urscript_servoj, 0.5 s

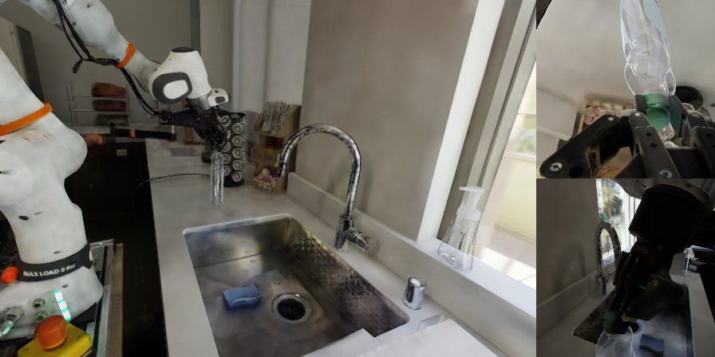R joints -13 -23 50 -144 37 151 -28, 438 317 252, 35 28 -89, -60 80 1, 28. Camera 169 -626 455, 44 84 -31, 89 -45 6
servoj([-0.2314, -0.4094, 0.8732, -2.5080, 0.6383, 2.6438, -0.4827])
rq_move(176)

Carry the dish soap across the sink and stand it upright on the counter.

servoj([-0.2632, -0.4052, 0.9024, -2.5009, 0.6324, 2.6685, -0.4674])
rq_move(253)
